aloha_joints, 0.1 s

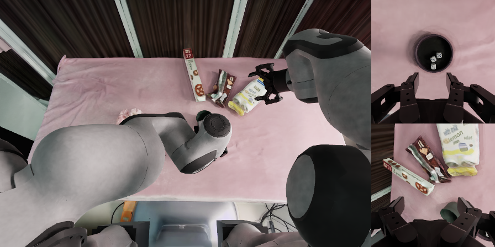R joints 17 6 -34 -131 60 129 -44, 556 -306 202, 35 54 -77, -76 -31 -57, 85. L joints -26 11 -22 -141 9 150 -107, 311 -119 80, 0 1 -100, 10 -99 -1, 44. Camera 119 -53 857, 40 2 -91, -2 -100 -3
[-0.458, 0.195, -0.391, -2.454, 0.150, 2.623, -1.865, 0.52, 0.289, 0.109, -0.593, -2.280, 1.047, 2.260, -0.771, 1.00]

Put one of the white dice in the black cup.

[-0.449, 0.213, -0.395, -2.442, 0.168, 2.628, -1.749, 0.23, 0.289, 0.109, -0.593, -2.280, 1.047, 2.260, -0.771, 1.00]
